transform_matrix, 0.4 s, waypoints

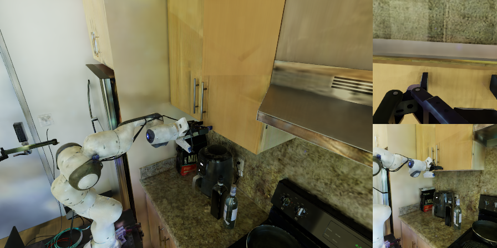R 626 5 601, 99 9 -10, -9 100 -3, 80. Camera 78 -812 1056, 41 81 -42, 89 -46 0
matrix: -0.094 -0.089 0.992 0.626 -0.037 0.996 0.086 0.005 -0.995 -0.028 -0.097 0.601; gripper: 0.080

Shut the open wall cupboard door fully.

matrix: -0.085 -0.086 0.993 0.640 -0.011 0.996 0.086 0.004 -0.996 -0.003 -0.085 0.607
